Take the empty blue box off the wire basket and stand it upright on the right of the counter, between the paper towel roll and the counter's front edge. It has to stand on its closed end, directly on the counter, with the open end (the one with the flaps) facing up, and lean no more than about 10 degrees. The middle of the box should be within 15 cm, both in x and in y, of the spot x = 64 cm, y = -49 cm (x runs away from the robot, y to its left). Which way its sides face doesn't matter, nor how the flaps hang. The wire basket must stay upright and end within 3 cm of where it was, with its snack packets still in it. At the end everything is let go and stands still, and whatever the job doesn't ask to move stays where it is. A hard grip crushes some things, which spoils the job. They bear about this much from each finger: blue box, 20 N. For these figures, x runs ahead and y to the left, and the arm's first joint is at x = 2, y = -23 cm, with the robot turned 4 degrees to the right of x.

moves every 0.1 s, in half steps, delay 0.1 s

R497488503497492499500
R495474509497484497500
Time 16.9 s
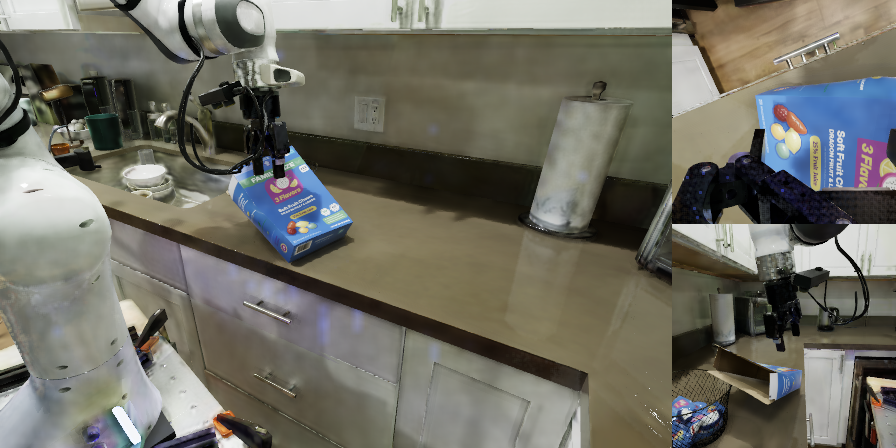C527 R466567432507597479441521578088e410460345

R490456517493472494500
R488442523490464491500
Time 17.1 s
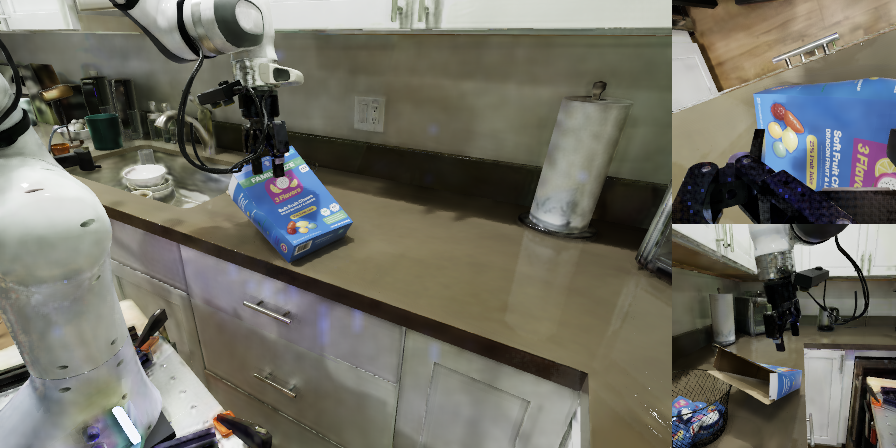C527 R466566433508597479439521576088e410460345

R484434529485456491493
R483432532484452489493
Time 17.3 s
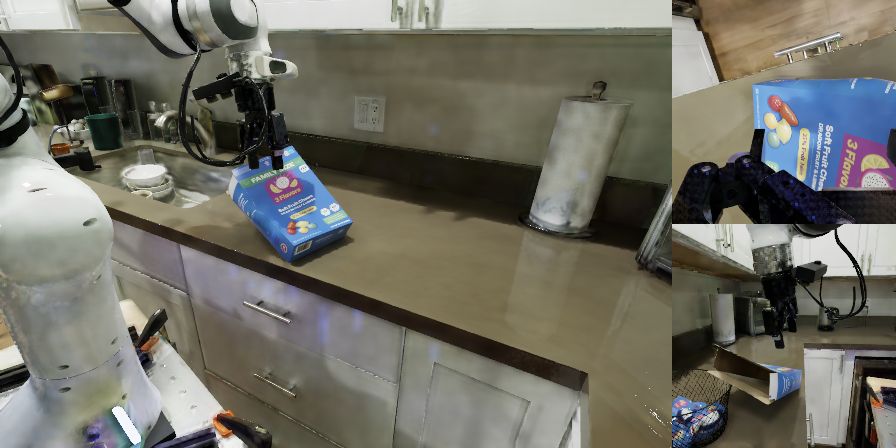C527 R464563435511597478432524570087e410460345

R484438538482450488489
R486448541480448489495
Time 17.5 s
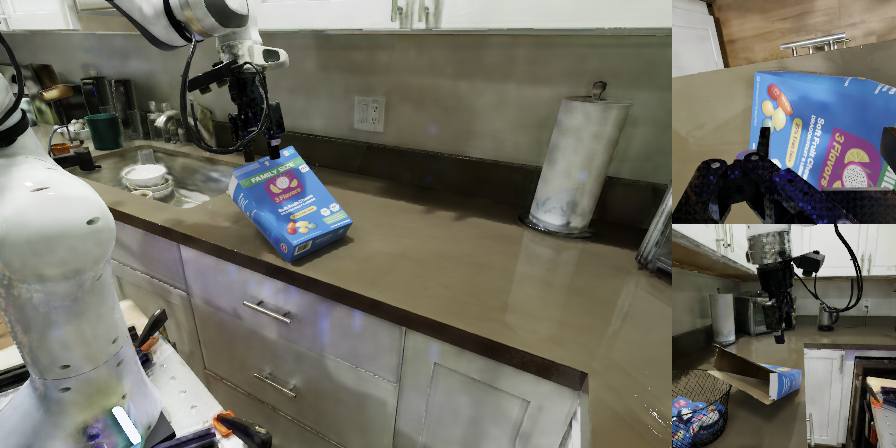C527 R463558437517596477425528560080e409460345

R485458546478448490489
R487468550476450491494
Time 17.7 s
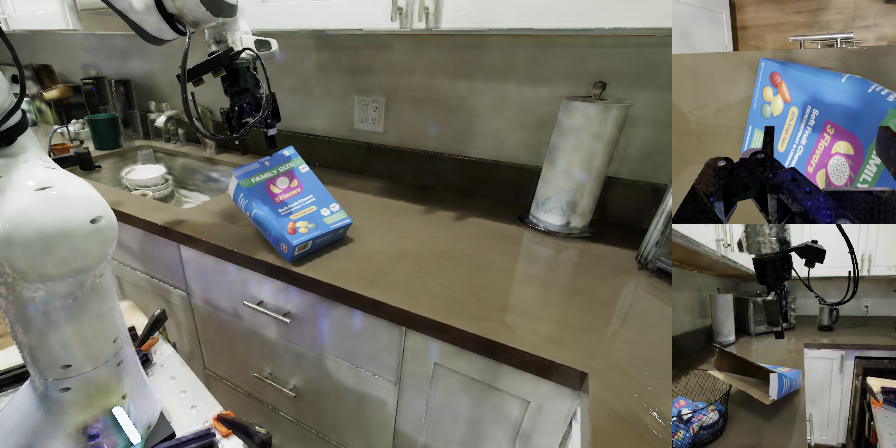C527 R461554440523594475419533549075e409460345

R490476555474452492488
R489482560473452493493
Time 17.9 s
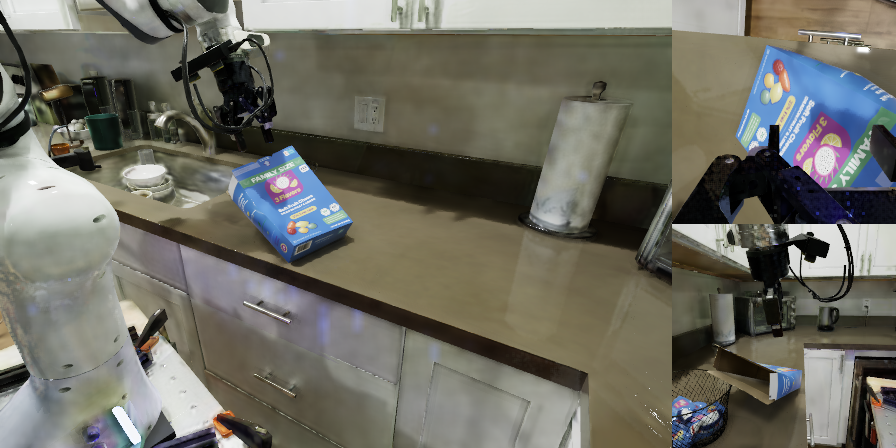C527 R459552443529592474414537536069e410460348

R491490563471452493486
R492494565469452494491
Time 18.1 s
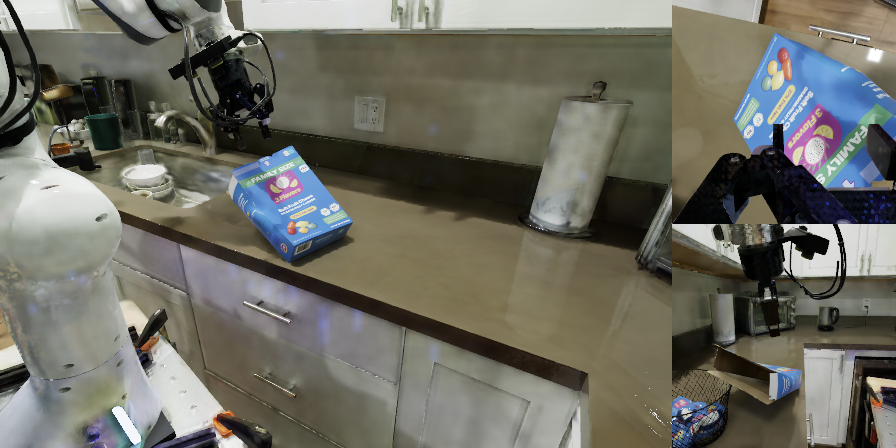C527 R458552447535590473412541523063e412460351

R493500567467454495487
R493502569465456496494
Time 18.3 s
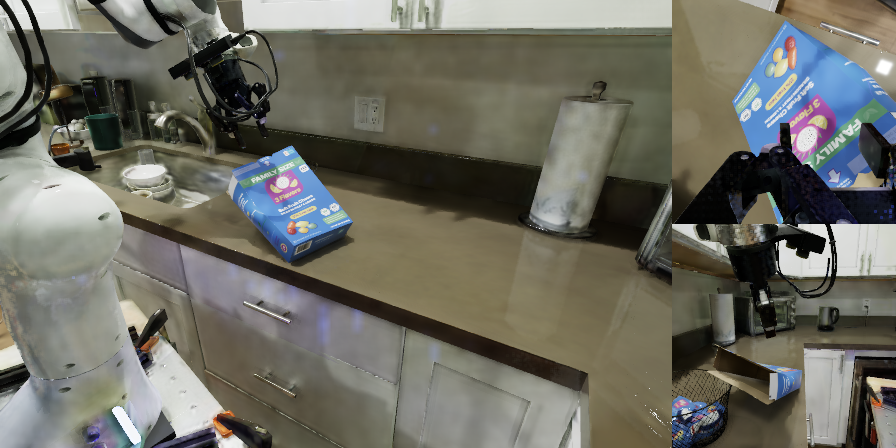C527 R457552451540587471411544509054e414461355

R497506571463458497488
R500508572463458497493
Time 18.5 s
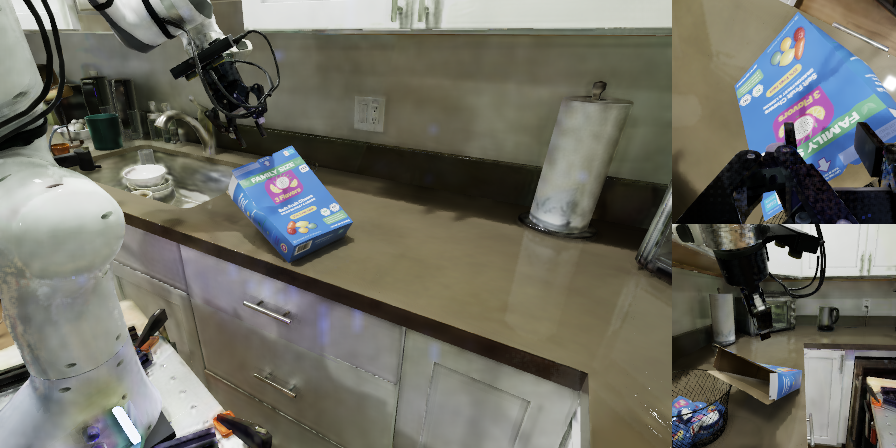C527 R456552455545584469411546495048e417462361

R502512574462460499495
R504514573461460500500
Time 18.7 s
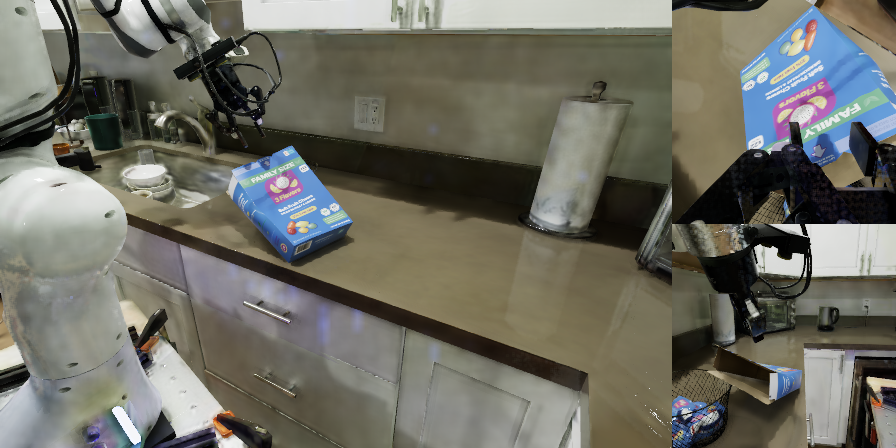C527 R455553459549580467413546481041e420464367

R507514574460462503500
R508514573458464504500
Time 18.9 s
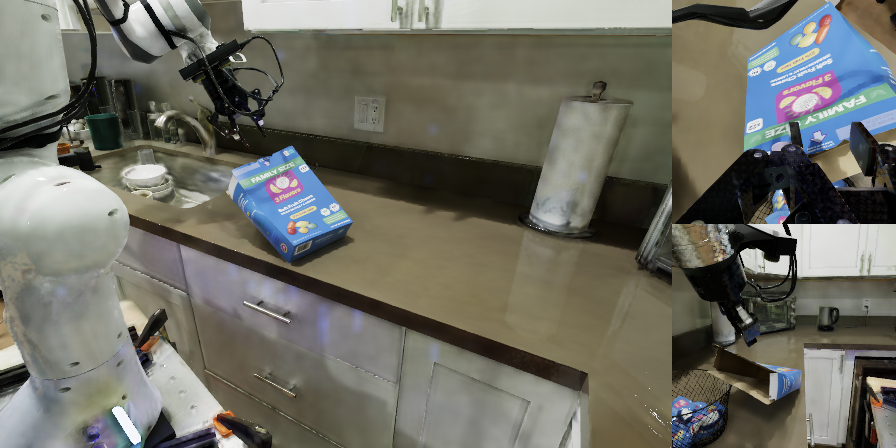C527 R455555464553577465416543468041e423466374

R512514571459466505500
R516514570457466506500
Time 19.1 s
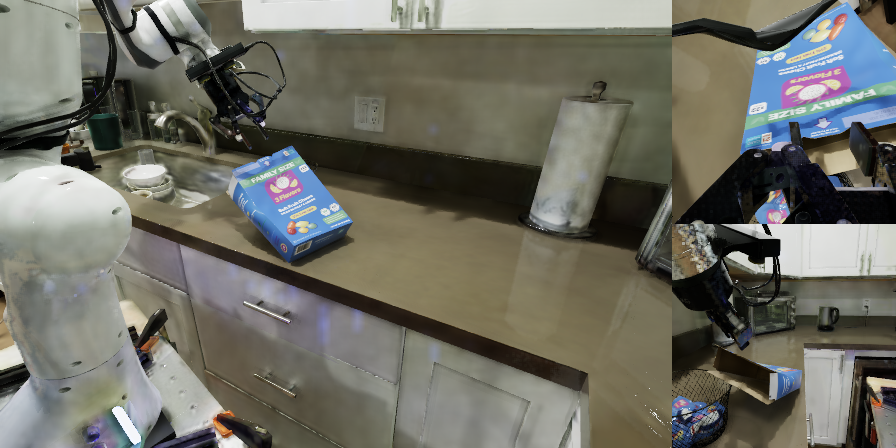C527 R456556468557573462420539455041e425470380

R519514568455468507500
R521512567455470507500
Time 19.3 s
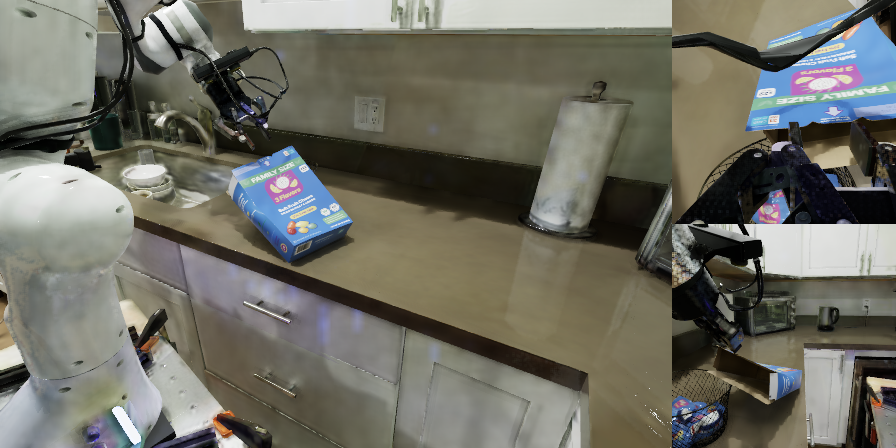C527 R457558472559570460424533444041e427474387

R524510564456472509500
R526508558460476509500
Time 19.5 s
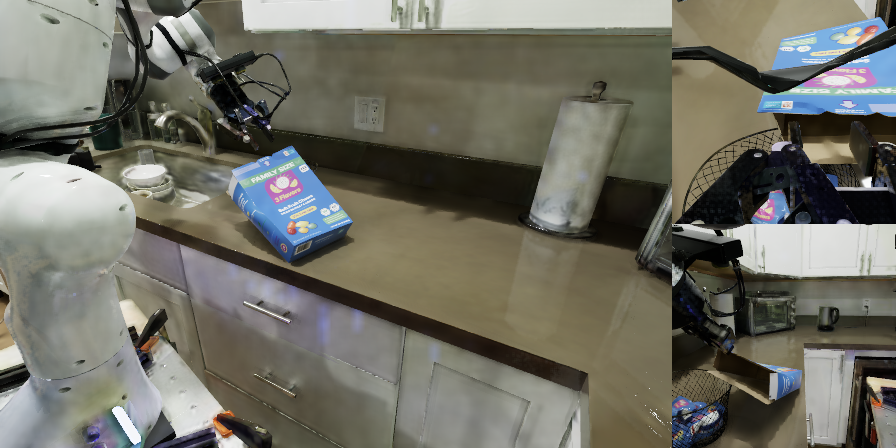C527 R458559476562566457429525435041e428479393

R524504548468482508500
R522500540472484506500
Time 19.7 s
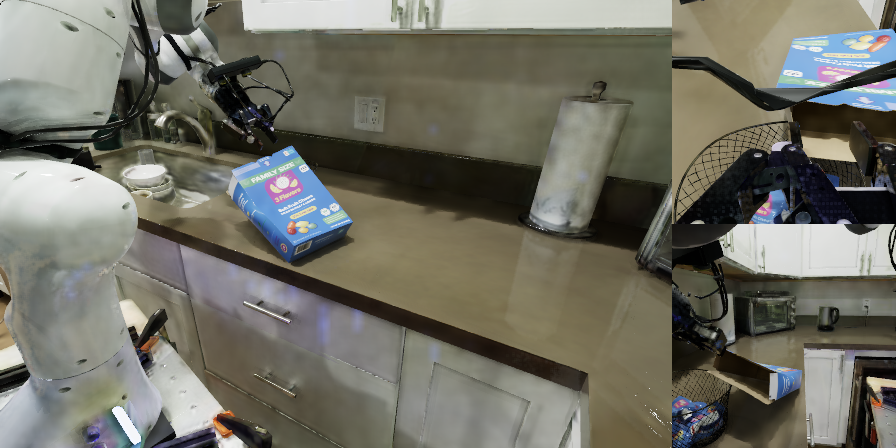C527 R460560480563563455433516428041e429483398

R521496532476488504500
R519494529478488505500
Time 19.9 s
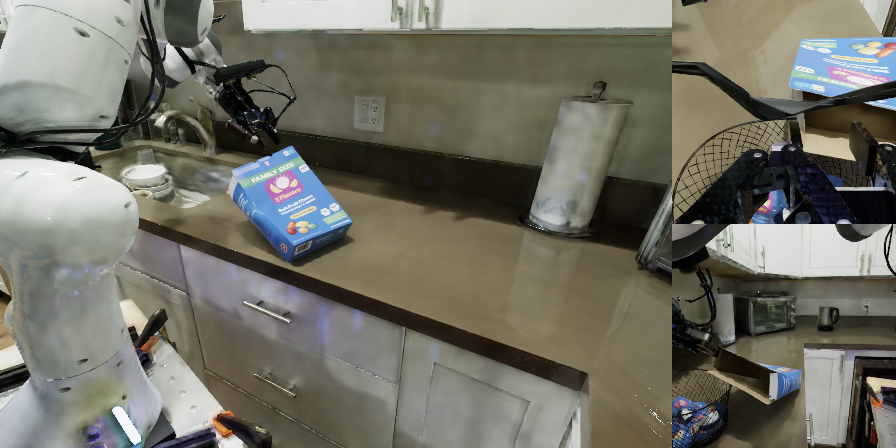C527 R462561482564561454435510424041e429487401

R519494527482490504500
R513492520486494502500
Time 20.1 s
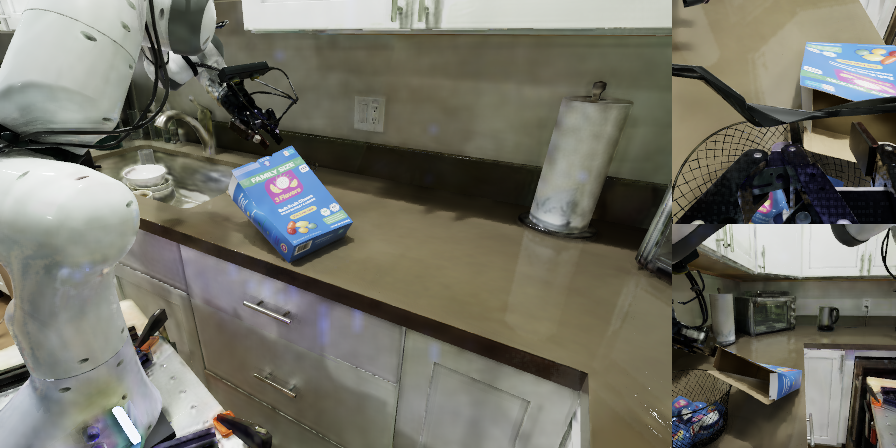C527 R463561483565560453438506422041e429489403

R513492518487494501500
R514492518486494502500
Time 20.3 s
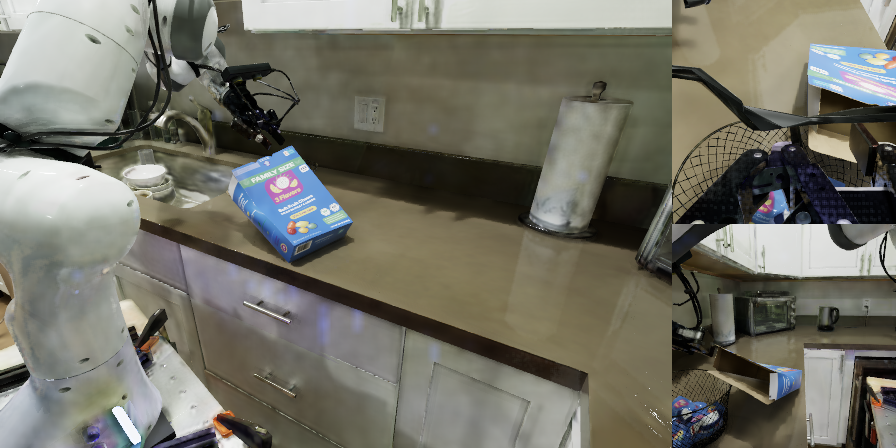C527 R463561485565559452439502421041e429491404

R515492519486492502500
R514492516489494500500
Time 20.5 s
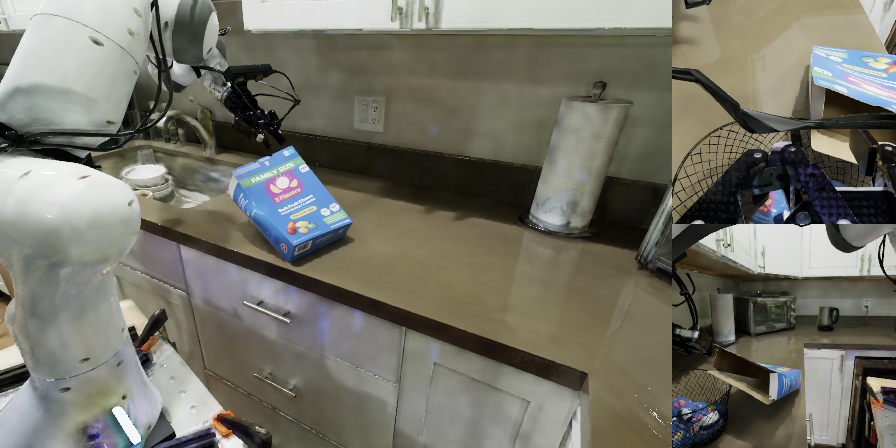C527 R464561485565558451441499420041e429492406

R509492511493498499500
R508490508
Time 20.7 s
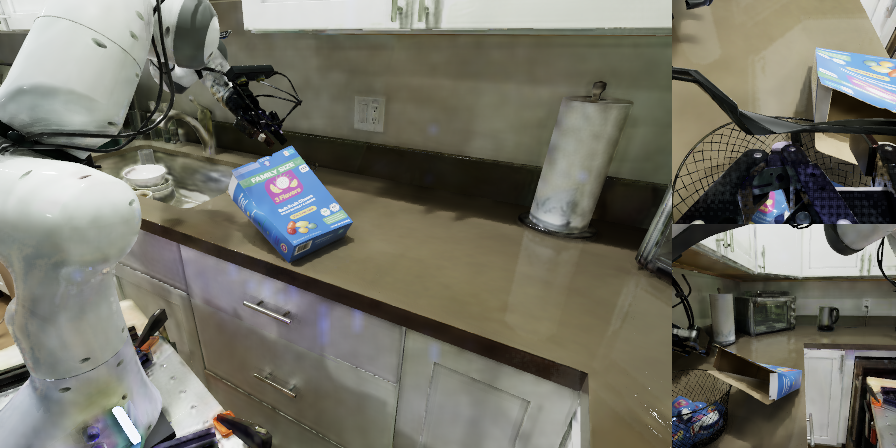C527 R465562486566558451442497419041e429493407

R505490506
R505488506
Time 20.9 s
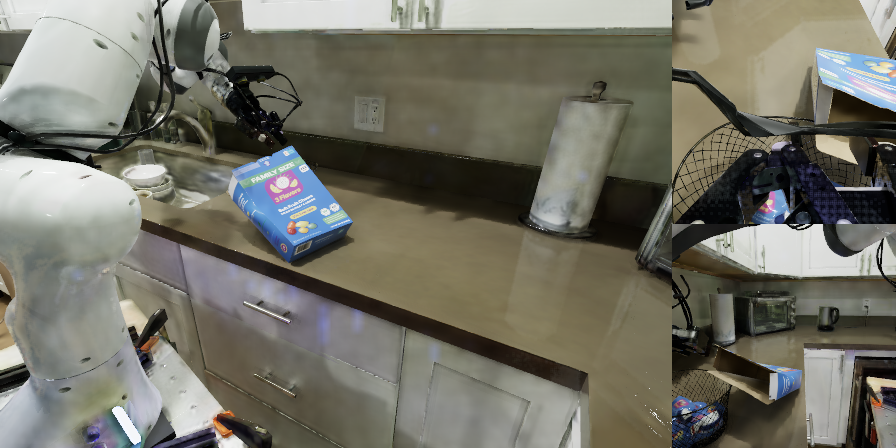C527 R465562486565557451442497419041e429494407

R506490504
R504492505
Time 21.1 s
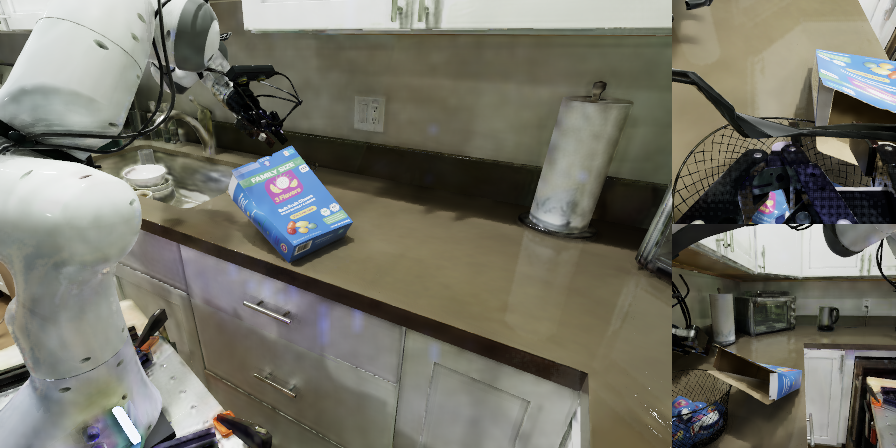C527 R465561487566557450442496419041e429494407

R503496503
hold
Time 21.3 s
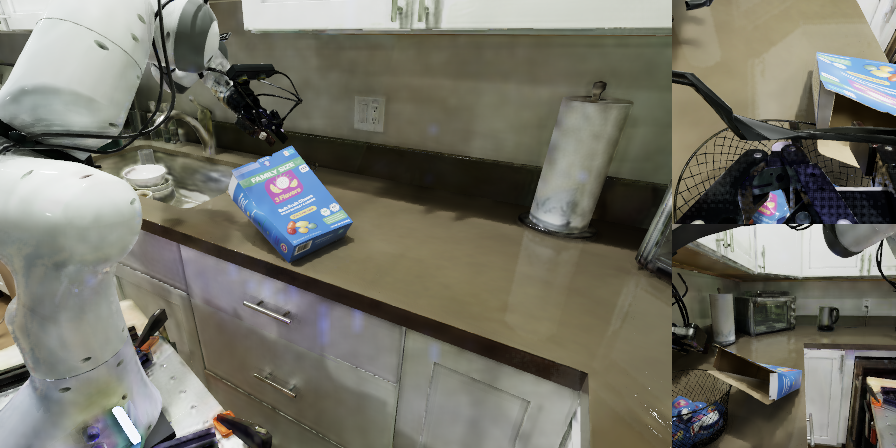C527 R465560487566556450442496419041e429495408

hold
hold
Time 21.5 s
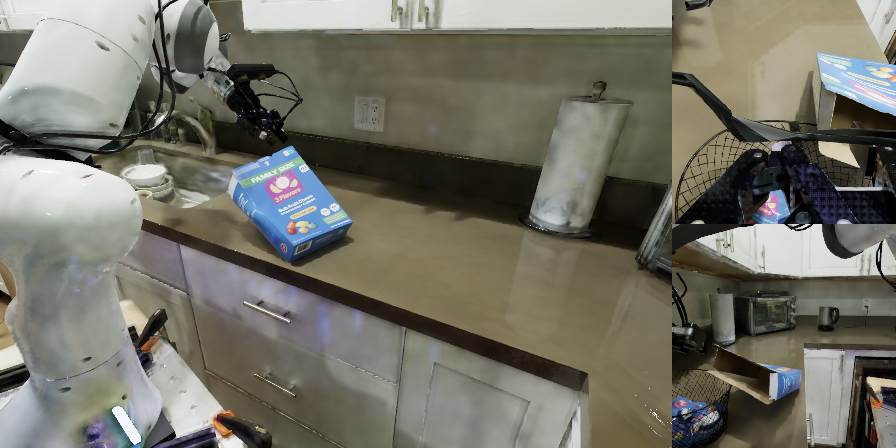C527 R465560487566556450442496419041e428495408

hold
hold
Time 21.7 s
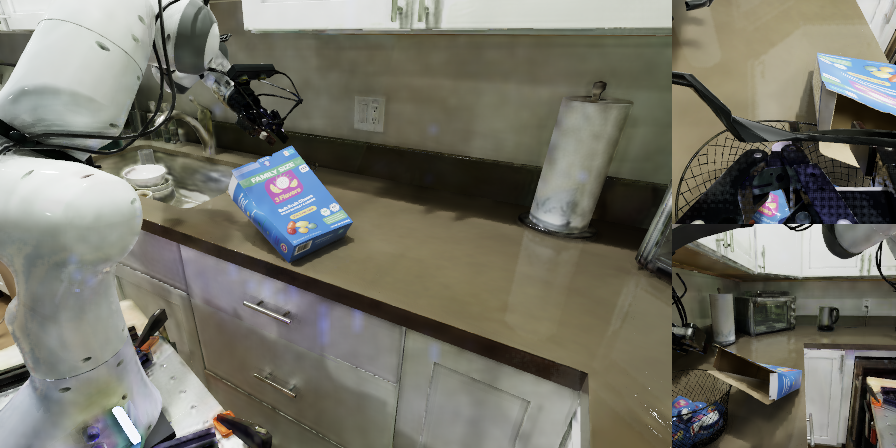C527 R466560487566556450442496419041e429495408

R504518489500506504500
R511536480497512508500
R521558464493520510500
R529574452490526511500
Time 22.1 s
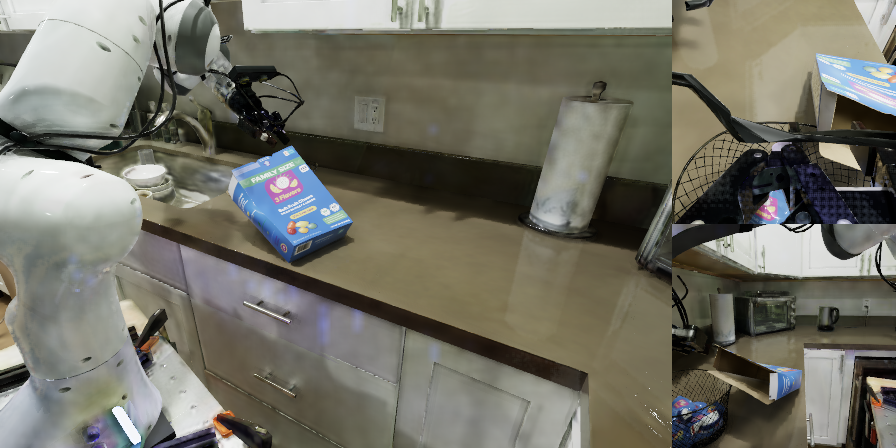C527 R467562486565556448440495420041e429496408

R522562462492522508500
R528558459495518504500
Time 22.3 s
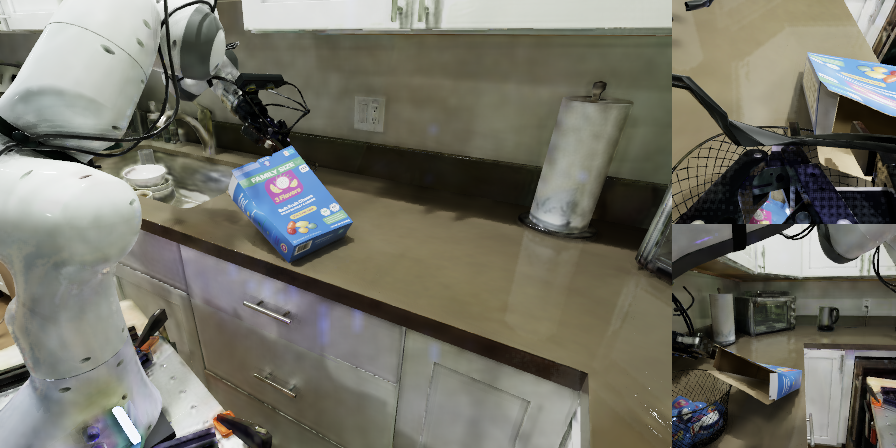C527 R470567483561555443437491423041e431498409

R532554453498516501500
R521538458500512500500
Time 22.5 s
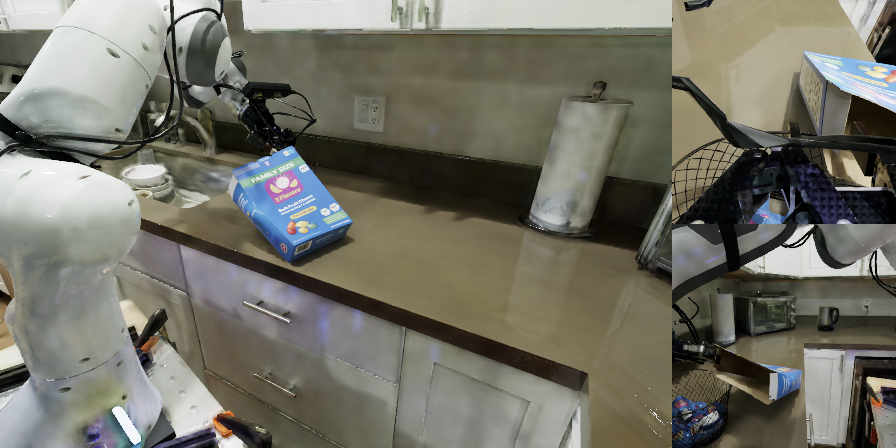C527 R473571480559553440434488425041e433500410

R519534459503508501500
R519530463505506502500
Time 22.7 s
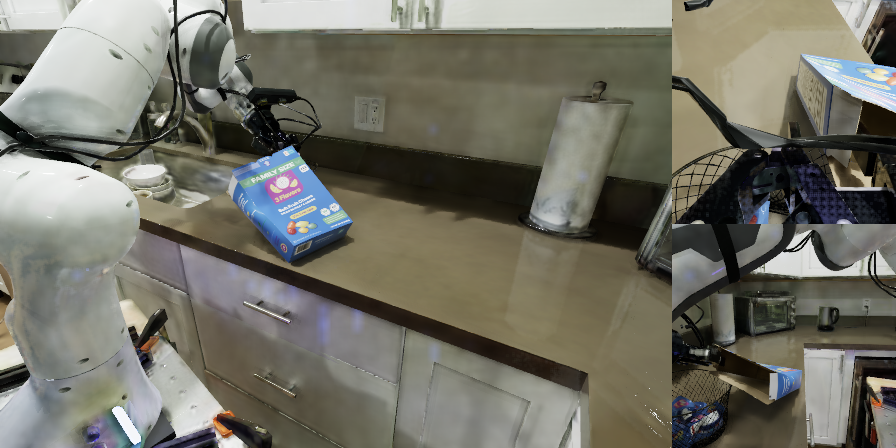C527 R475573478558552437433487427041e434501410

R514526467505504502500
R510520469507504501500
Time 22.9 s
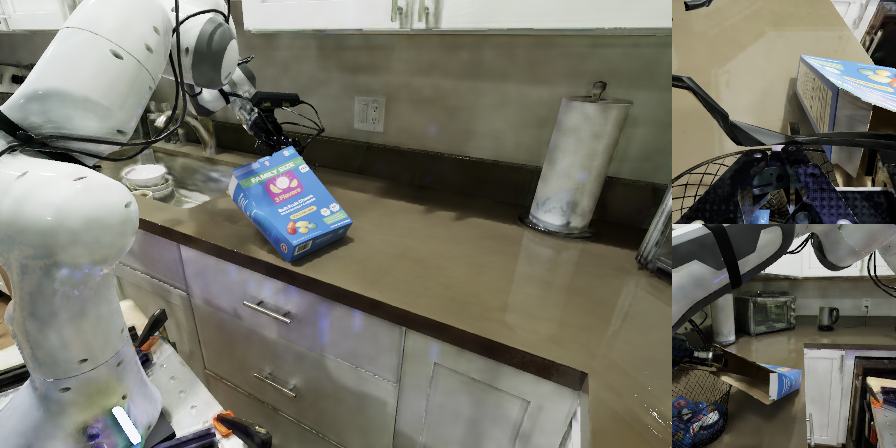C527 R477575476558551436432487428041e435501410

R504514474507502501500
R499508478508502503500
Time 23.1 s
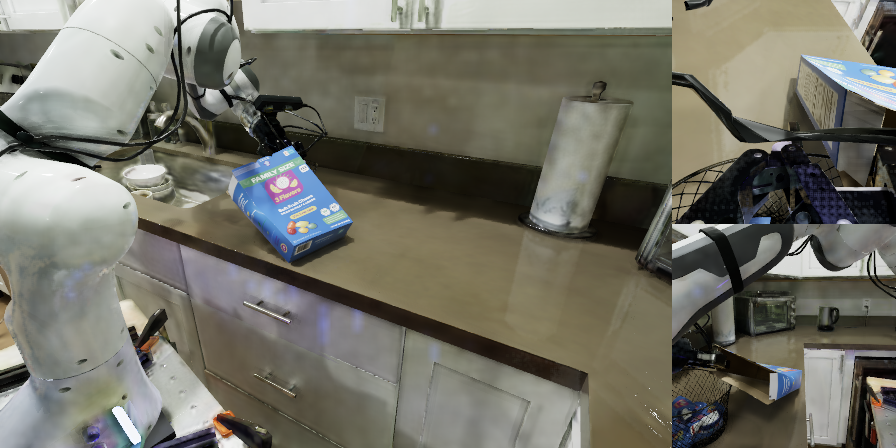C527 R479577475557551436432486428041e436501410

R496502482508502503500
R494500483507502501500
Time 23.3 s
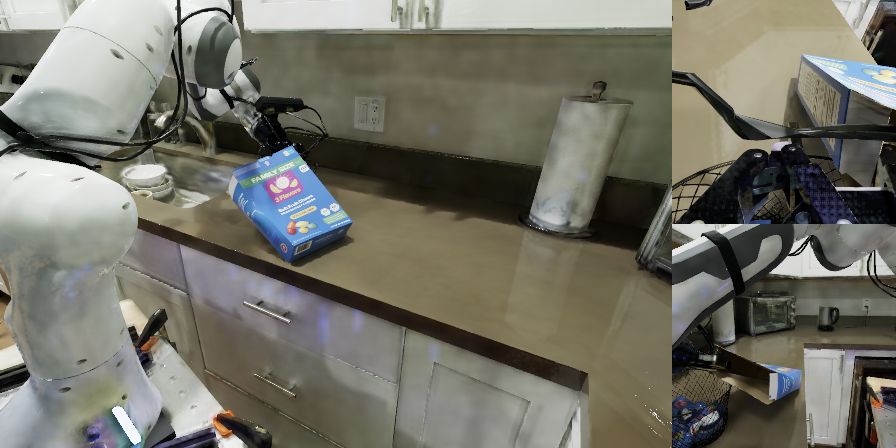C527 R479578475557551436432486428041e437500409

R493502484507502501500
R493502484507502501500
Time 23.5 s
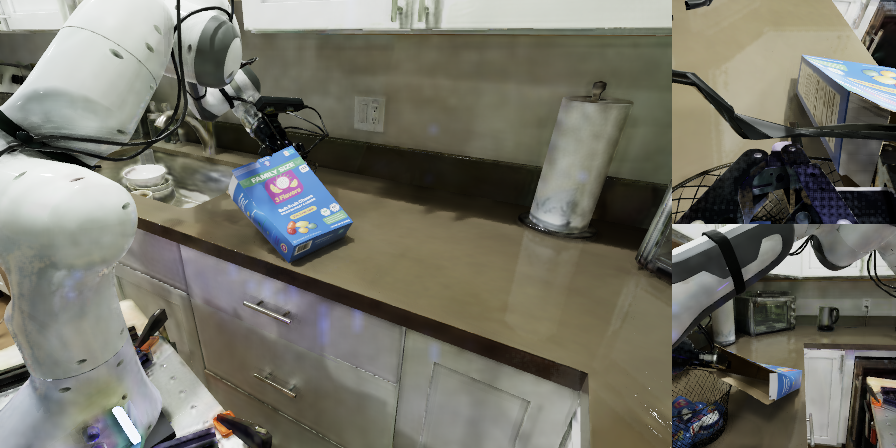C527 R479577474557551436432486428041e437500409

R493502484507502501461
R494502483507502501461
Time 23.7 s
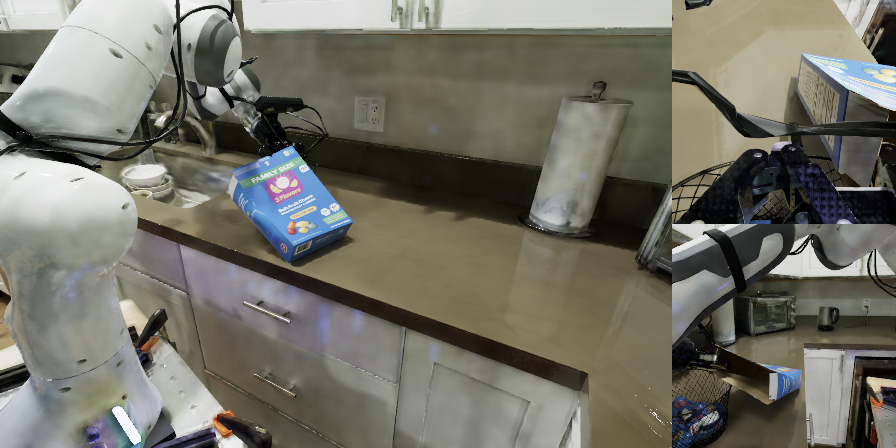C527 R479577474557552436432487428040e437499409

R495502485503502501464
R496506486500500500475
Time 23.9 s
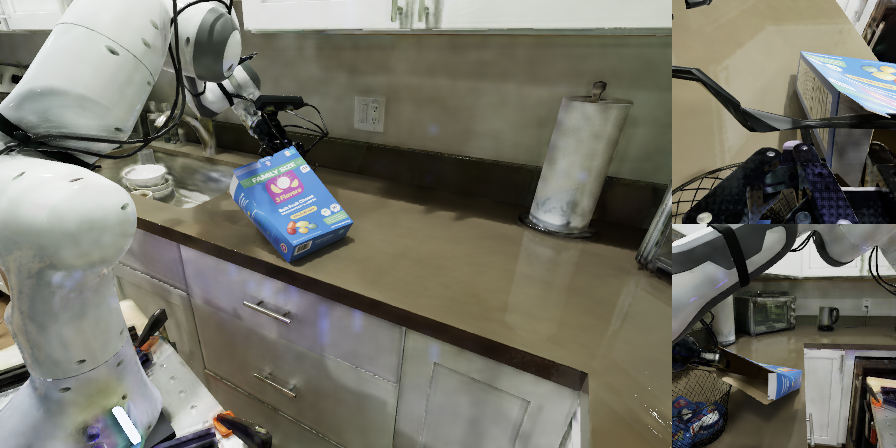C527 R479577474556554437431489429023e437498408

R497508493498500501484
R497508497498498501495
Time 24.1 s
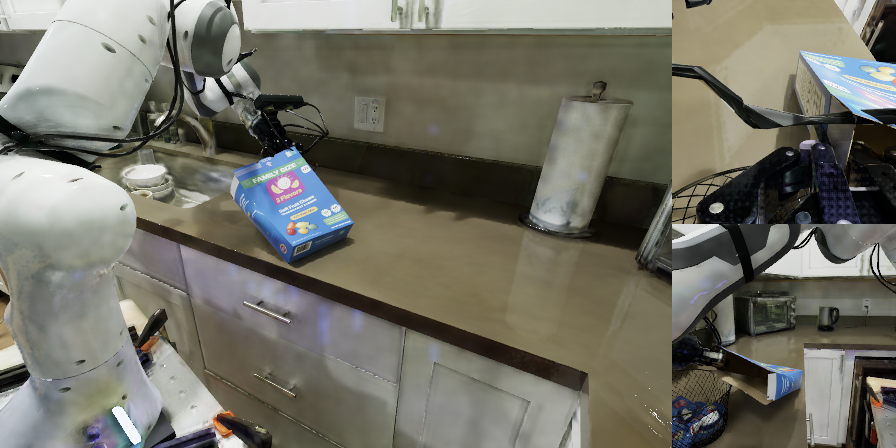C527 R479577472556554437431489429006e437496407

R496506502
R500504504
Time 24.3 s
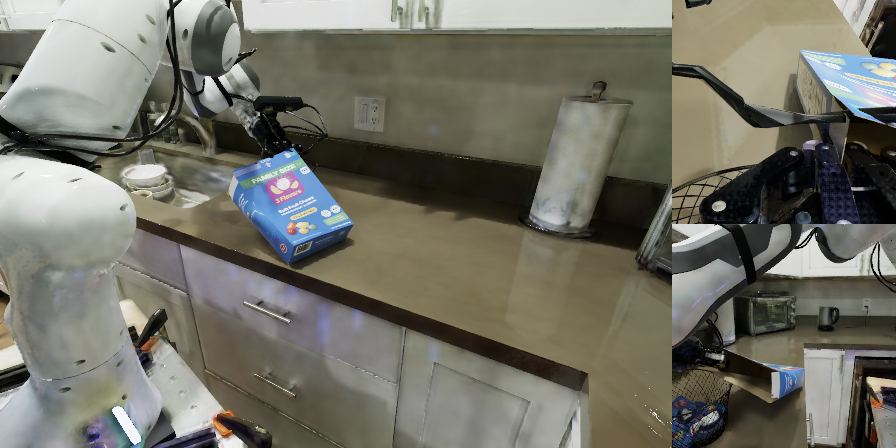C527 R478577472556553437431488429004e437496406

R500502504
R500502504
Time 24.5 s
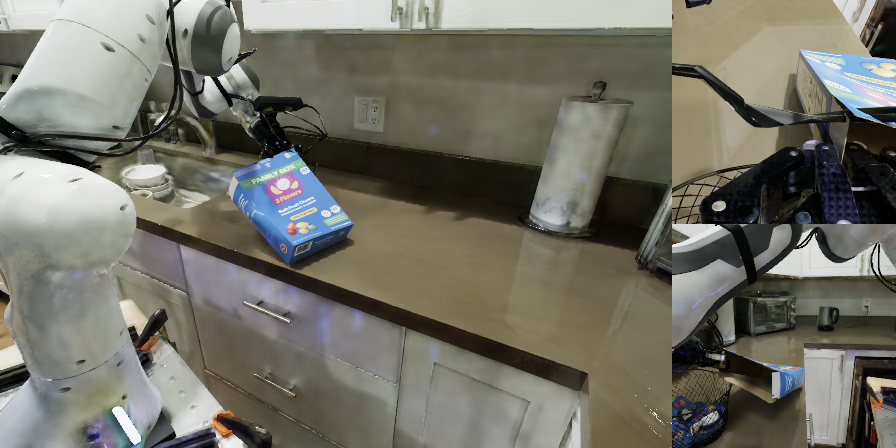C527 R478577472556553437431488428003e437496406

R500502504
R500502504
R500502504
R501488502
R504474498502500499496
R515456480505498498496
R527438462510498493496
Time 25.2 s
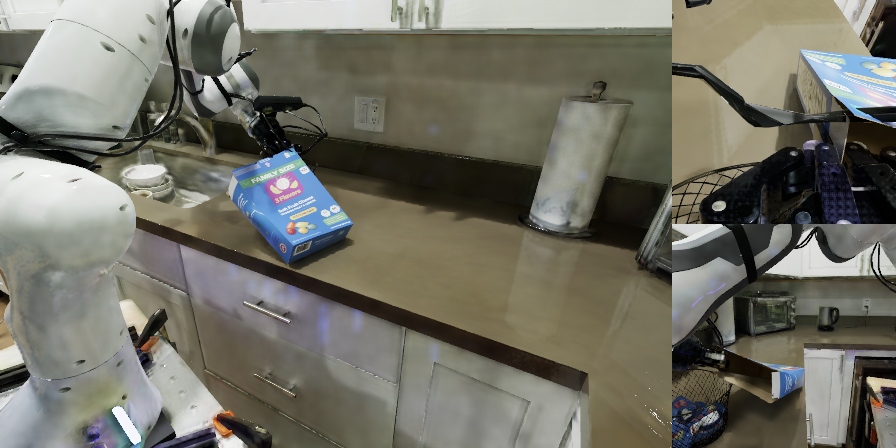C527 R478577472556554438431489428003e437495406

R538430439514498492496
R545426423517496490496
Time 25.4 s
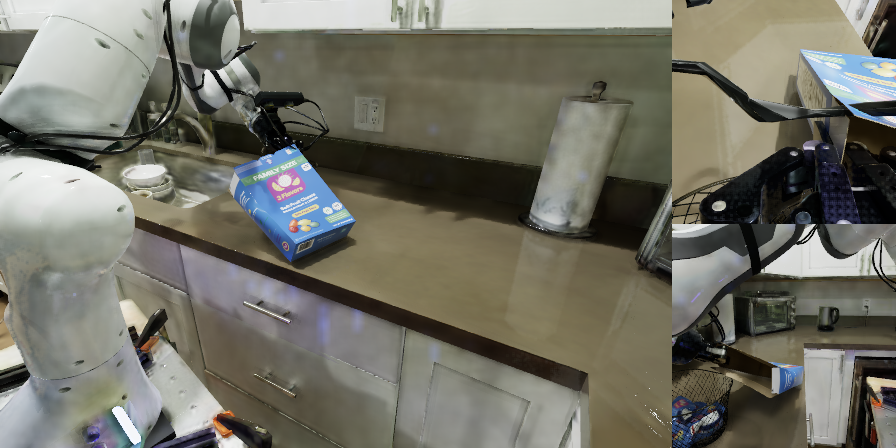C527 R480574471557556439432491428003e438492403

R536440425516498491496
R525454429511498491496
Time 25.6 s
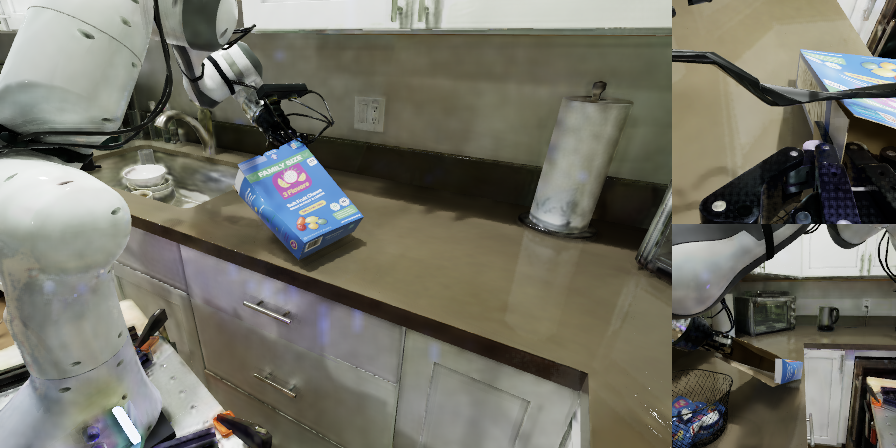C527 R484569468558558442432495427003e438486398

R514468443508498492496
R509478457506500493496
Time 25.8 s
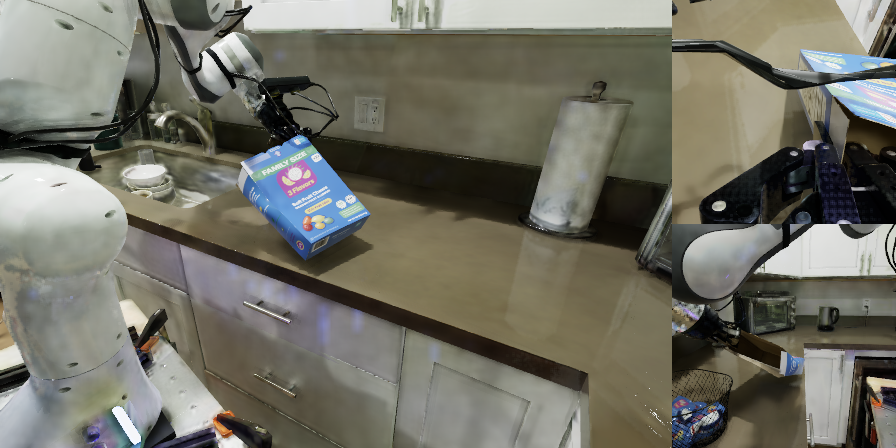C527 R486566464559558445432499426003e438481392

R506482464505500496496
R508482470505500496496
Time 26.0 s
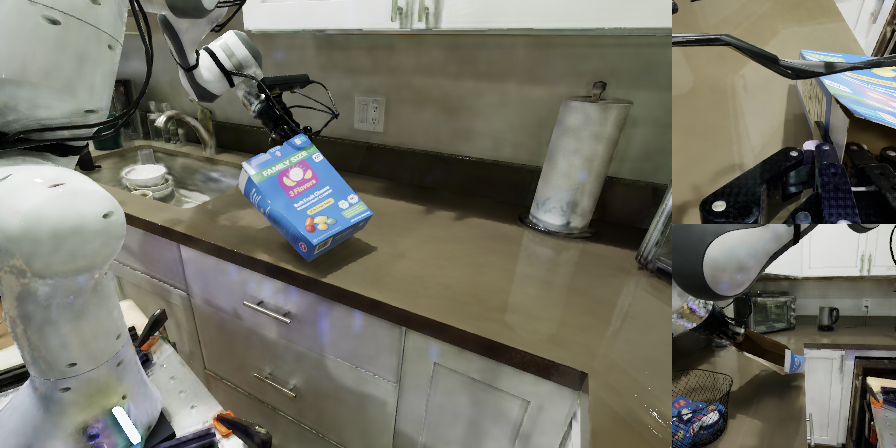C527 R487565461560558446433500426003e437478390

R509480472505500496496
R510478474505502498496
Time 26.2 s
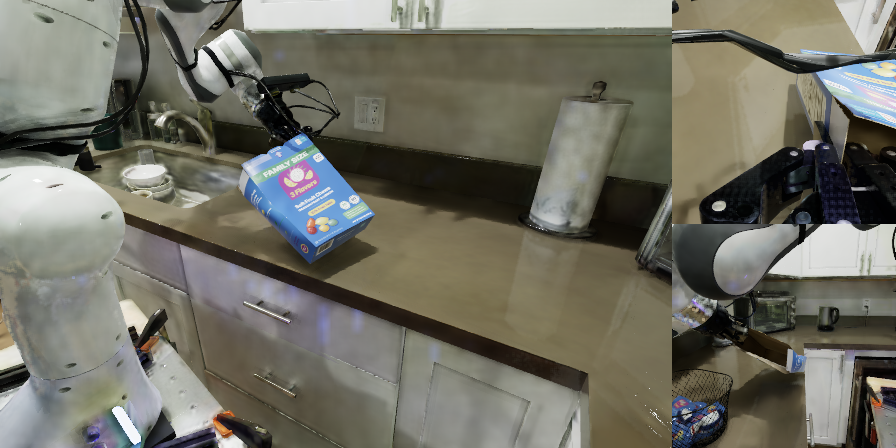C527 R487565460561559446433501425003e437477388

R507480477505502498496
R505482482
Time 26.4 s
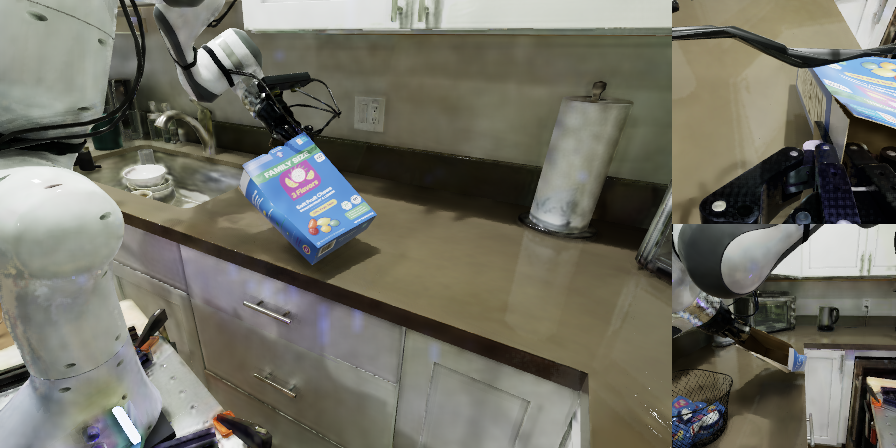C527 R488564459561559447433502425003e436476386

R501486487
R500488489
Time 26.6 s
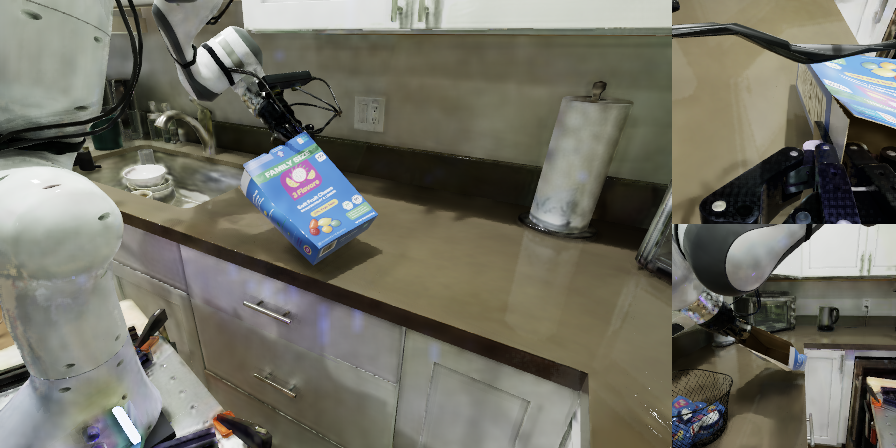C527 R488564458561559448433503425003e436475385

R500490491
R500488491
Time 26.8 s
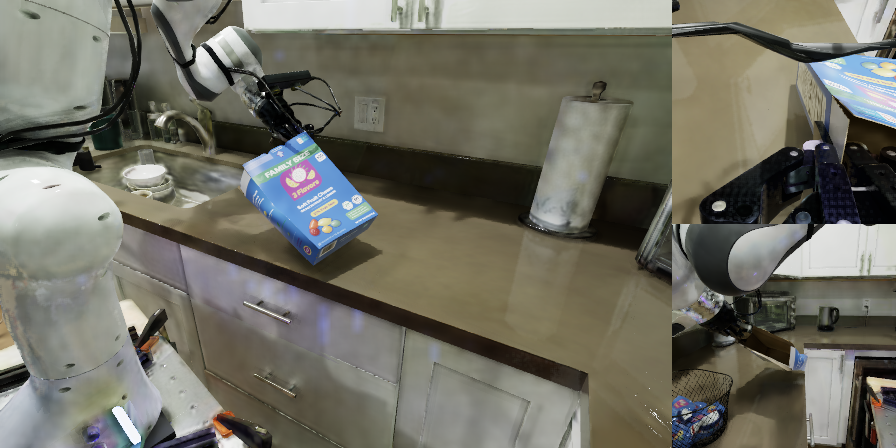C527 R488564458561559448433503425003e436475385

R501490493
R500492496
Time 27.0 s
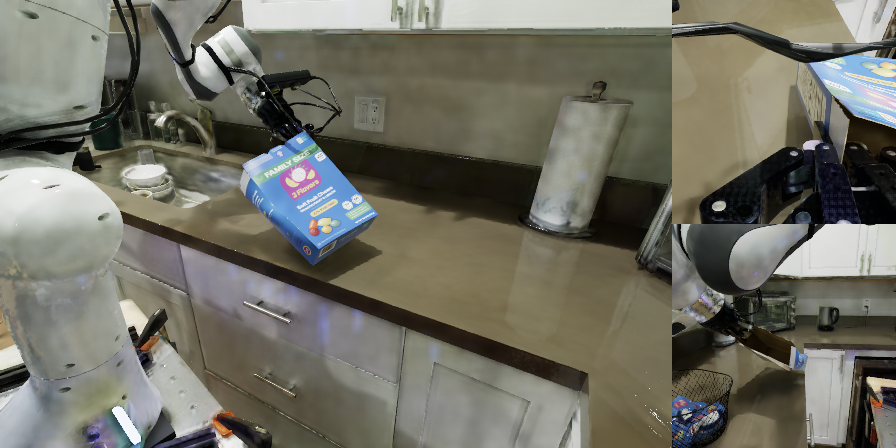C527 R488563457561559448433504426003e435474385

R501494497
hold
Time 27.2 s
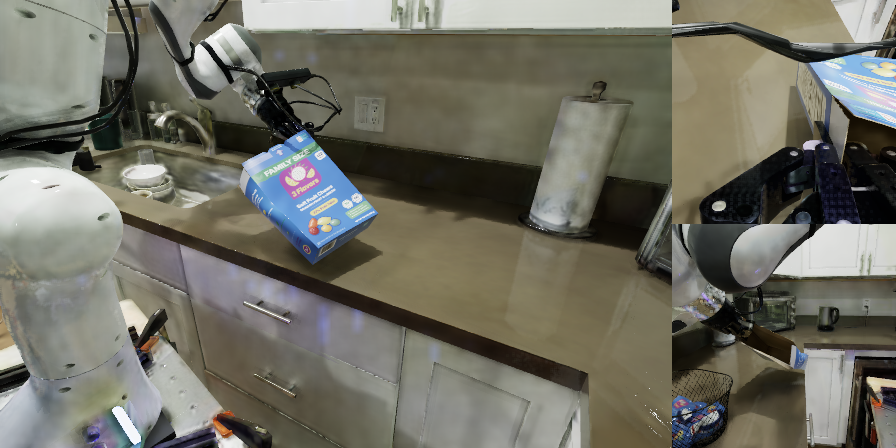C527 R488562457561559448433504426003e435474384

hold
hold
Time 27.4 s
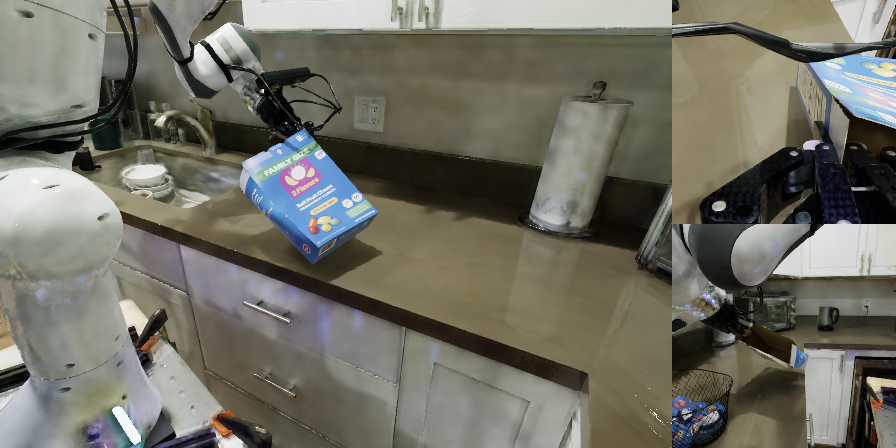C527 R488562457561559448433504426003e435474384

hold
R511490486506500499496
R520478471513500499496
R538458448523500498496
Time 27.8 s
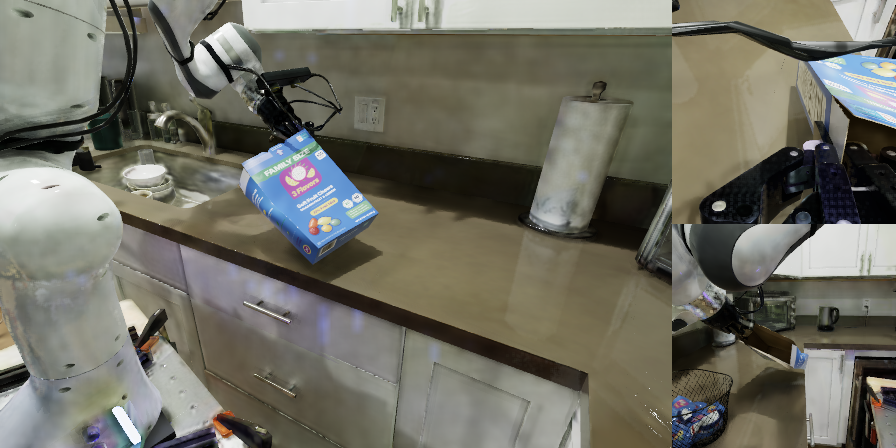C527 R489562456561560448433505426003e435473383

R550440430530500500496
R562424413538502501496
